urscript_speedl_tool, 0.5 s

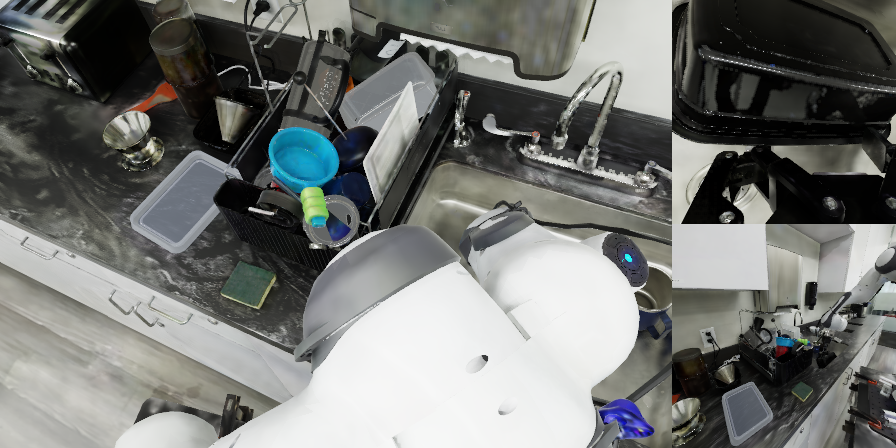R 136 935 379, -35 92 18, -89 -38 26, 83. Camera 1046, -12 83 54, 99 14 0

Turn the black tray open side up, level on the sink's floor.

speedl(in_tool([0.007, 0.013, -0.031, 0.00, 0.00, 0.00]), a=5)
rq_move(14)
